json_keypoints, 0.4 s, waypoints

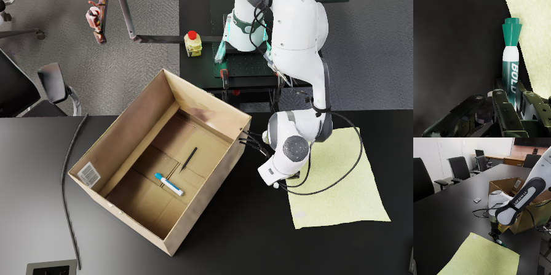R 578 86 15, -15 5 -99, 25 97 1, 16. Camera 1000 -174 1149, -46 0 -89, 2 100 -1
{"arm": {"points": [595.6, 80.5, 133.2, 573.5, 68.5, 14.5, 582.7, 103.6, 14.8]}}

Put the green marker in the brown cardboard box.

{"arm": {"points": [597.7, 73.2, 158.4, 577.7, 67.2, 39.8, 582.7, 86.7, 39.7]}}
